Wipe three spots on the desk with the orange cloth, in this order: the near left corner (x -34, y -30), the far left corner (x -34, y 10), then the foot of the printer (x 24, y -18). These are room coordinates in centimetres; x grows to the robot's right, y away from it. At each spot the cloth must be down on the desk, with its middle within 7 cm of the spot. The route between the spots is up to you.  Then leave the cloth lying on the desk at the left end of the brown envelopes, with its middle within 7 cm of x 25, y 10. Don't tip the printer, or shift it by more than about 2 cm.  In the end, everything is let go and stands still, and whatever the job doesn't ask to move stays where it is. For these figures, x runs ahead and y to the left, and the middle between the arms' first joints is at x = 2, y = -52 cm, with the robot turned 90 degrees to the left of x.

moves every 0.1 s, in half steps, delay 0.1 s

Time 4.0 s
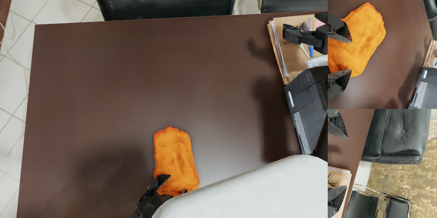C573 R594663365475558577594496533093e588651244 L511706255553562558574500433054e419631165

L500508504
L502510502
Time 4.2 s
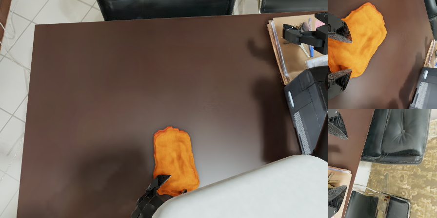C573 R594663365475558577594496533093e588651244 L511706255553562558574500433054e420631165

L500512502
L500500500
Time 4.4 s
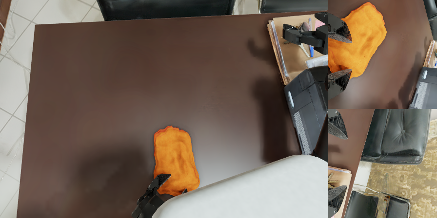C573 R594663365475558577594496533093e588651244 L512707256553561559574500433054e420631165

L500500500
hold
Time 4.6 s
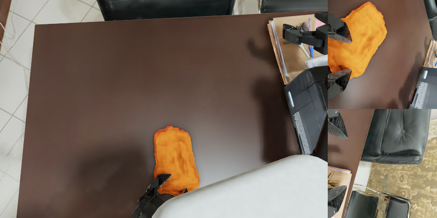C573 R594663365475558577594496533093e588651244 L512707256553562558574500433054e420631165

hold
L500502500500500500460
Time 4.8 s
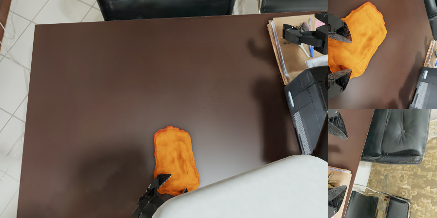C573 R594663365475558577594496533093e588651244 L512707256553562558574500433054e420631165

L500502500500500500460
L500502500500500500460
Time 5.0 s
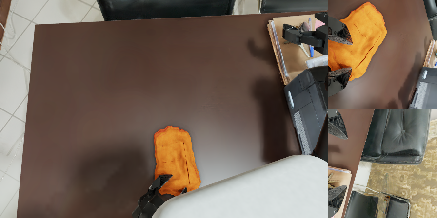C573 R594663365475558577594496533093e588651244 L512706256553561559574499433030e420631165

L496506500500500500471
L498502502500500500475
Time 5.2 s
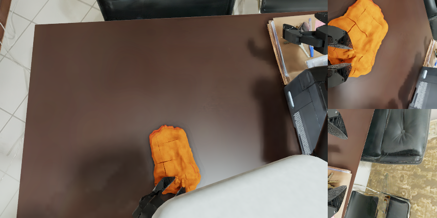C573 R594663365475558577594496533093e588651244 L512707256553561559574499433026e420631165

L498502502500500500476
L498500500500500500476
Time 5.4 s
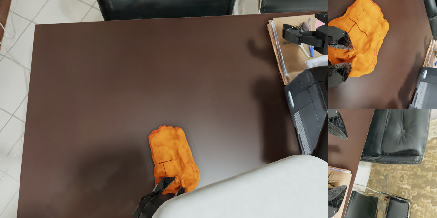C573 R594663365475558577594496533093e588651244 L512707256553561559574500433025e420631165

hold
L500500502
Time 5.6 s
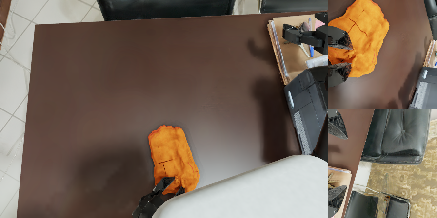C573 R594663365475558577594496533093e588651244 L512707256553561559574500433025e420631165

hold
L502502500
L500500500
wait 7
L486500497
L469500495
L445502489500498502490
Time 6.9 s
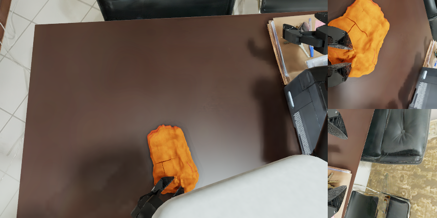C573 R594663365475558577594496533093e588651244 L509707256553561559574499433025e418629165

L428502487
L424502485498498504490
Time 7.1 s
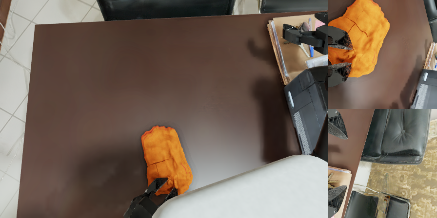C573 R594663365475558577594496533093e588651244 L503707254553561559575499434025e414625164

L422502487
L424502485498496502490
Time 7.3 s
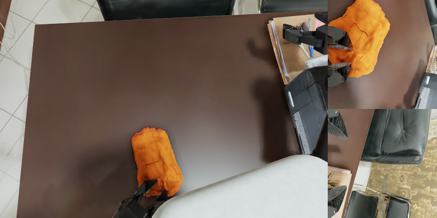C573 R594663365475558577594496533093e588651244 L496707253552562559575499434025e410619164

L424504485
L426504485
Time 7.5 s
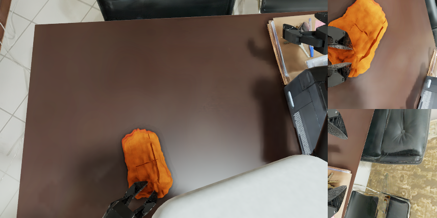C573 R594663365475558577594496533093e588651244 L488707252551562559576499435025e406614165

L422504485498498504490
L424504485
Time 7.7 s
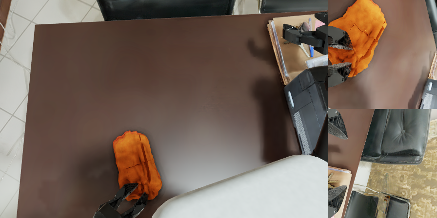C573 R594663365475558577594496533093e588651244 L481707251550563560577499436025e404609165

L424502483498496502490
L422502483
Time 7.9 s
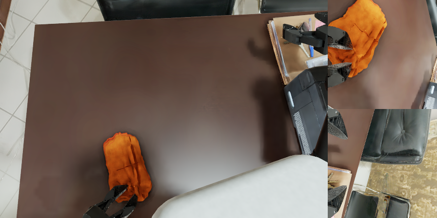C573 R594663365475558577594496533093e588651244 L474707249549563560578499437025e402604165

L424504483
L424504485498498504490
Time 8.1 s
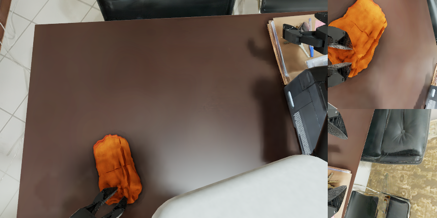C573 R594663365475558577594496533093e588651244 L467707248549563560578499437025e401600165

L422502485
L424502485498496502490
